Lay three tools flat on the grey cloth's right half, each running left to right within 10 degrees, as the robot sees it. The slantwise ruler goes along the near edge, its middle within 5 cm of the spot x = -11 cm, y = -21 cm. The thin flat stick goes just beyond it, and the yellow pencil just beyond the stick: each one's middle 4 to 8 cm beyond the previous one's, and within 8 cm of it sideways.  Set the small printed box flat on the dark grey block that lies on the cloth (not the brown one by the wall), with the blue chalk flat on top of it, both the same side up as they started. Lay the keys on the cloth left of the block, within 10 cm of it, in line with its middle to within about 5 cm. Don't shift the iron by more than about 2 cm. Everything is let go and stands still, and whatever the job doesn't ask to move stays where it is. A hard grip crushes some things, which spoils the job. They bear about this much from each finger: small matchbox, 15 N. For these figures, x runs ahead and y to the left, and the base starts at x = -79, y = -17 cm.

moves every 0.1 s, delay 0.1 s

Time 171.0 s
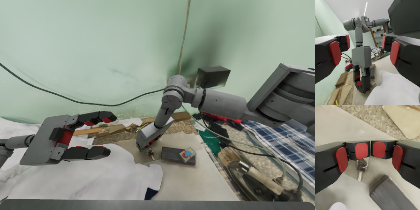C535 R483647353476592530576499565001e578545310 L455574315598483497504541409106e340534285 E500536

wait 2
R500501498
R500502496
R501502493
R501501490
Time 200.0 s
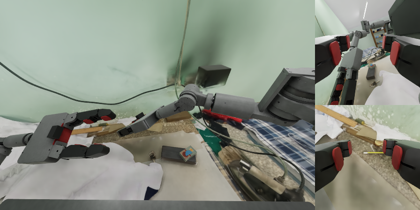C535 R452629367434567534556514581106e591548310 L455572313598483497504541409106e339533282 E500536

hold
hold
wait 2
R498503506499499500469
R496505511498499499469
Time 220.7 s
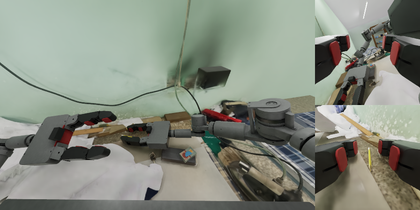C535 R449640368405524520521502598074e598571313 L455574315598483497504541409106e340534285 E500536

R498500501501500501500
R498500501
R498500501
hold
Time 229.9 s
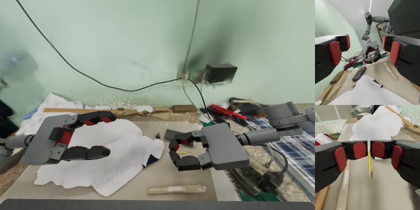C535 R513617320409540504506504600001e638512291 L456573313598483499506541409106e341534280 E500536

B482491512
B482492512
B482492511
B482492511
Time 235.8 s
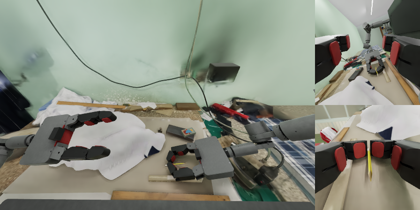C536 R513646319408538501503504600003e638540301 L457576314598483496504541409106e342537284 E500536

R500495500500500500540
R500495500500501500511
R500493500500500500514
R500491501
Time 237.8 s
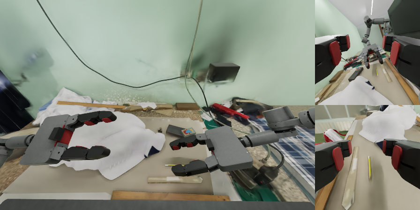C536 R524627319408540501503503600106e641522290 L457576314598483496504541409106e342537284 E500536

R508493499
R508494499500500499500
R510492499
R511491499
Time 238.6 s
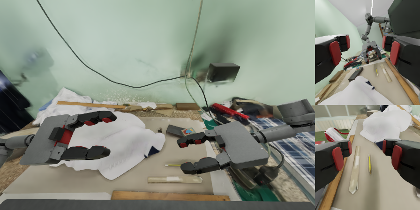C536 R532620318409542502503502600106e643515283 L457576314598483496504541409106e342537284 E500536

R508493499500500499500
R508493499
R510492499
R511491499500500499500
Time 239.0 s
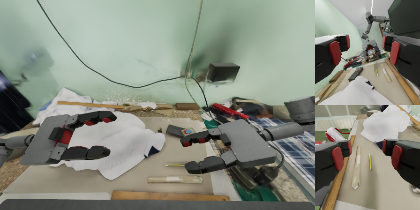C536 R536617317410543501502502600106e644512279 L457576314598483496504541409106e342537284 E500536

R512491499
R511491499
R511491499501500499500
R511491499
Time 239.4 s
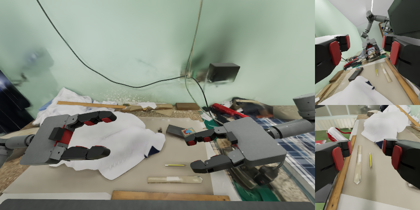C536 R542613317410544502503501600106e644509275 L457576314598483497504541409106e342537284 E500536

R508493499
R508493499
R510492500500500499500
R511491499
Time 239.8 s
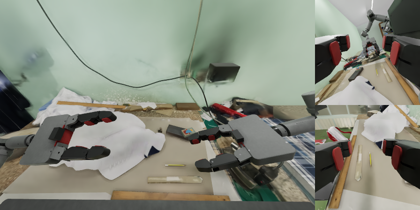C536 R546610316411545502503501600106e645507272 L457576314598483496504541409106e341537284 E500536

R511491499
R511491498500500499500
R512491499
R511491499
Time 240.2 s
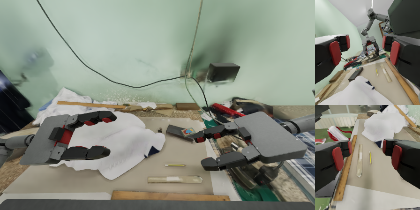C536 R550607316411546502503501600106e645505269 L457576314598483496504541409106e342537284 E500536

R508494499500500499500
R504497500
hold
hold
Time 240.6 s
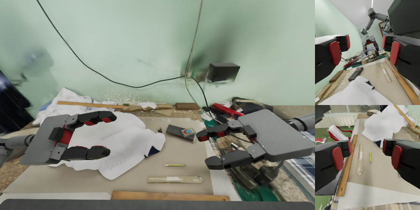C536 R552605316411546502503501600106e645504267 L457576314598483496504541409106e341537284 E500536

hold
hold
hold
hold
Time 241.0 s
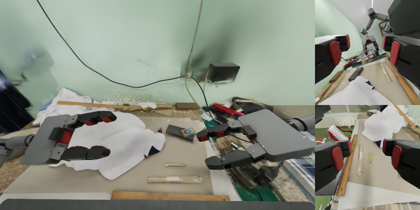C536 R552605316411546502503501600106e645504267 L457576314598483496504541409106e341537284 E500536

hold
hold
hold
hold
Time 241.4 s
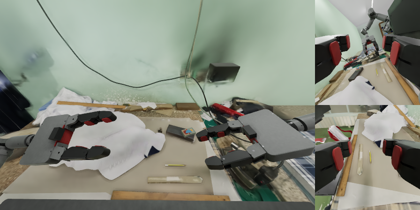C536 R552605316411546502503501600106e645504267 L457576314598483496504541409106e341537284 E500536

hold
hold
hold
hold
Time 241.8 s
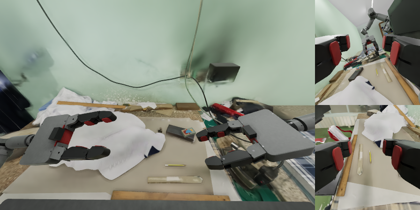C536 R552605316411546502503501600106e645504267 L457576314598483496504541409106e341537284 E500536

done
